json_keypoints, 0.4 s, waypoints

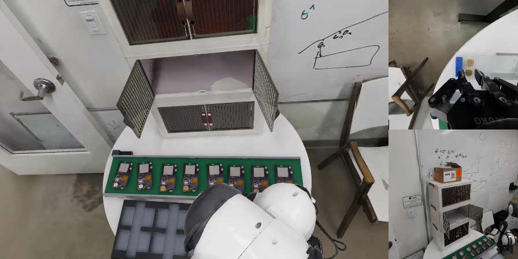R 429 -304 71, -1 -2 -100, -9 100 -2, 30. Camera 166 -185 1166, 50 20 -84, 14 -98 -15
{"arm": {"points": [430.1, -301.9, 190.9, 431.5, -329.4, 71.4, 426.9, -279.2, 70.4]}}

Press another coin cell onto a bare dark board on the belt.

{"arm": {"points": [438.0, -298.3, 185.4, 438.9, -323.5, 65.5, 436.1, -273.7, 65.4]}}
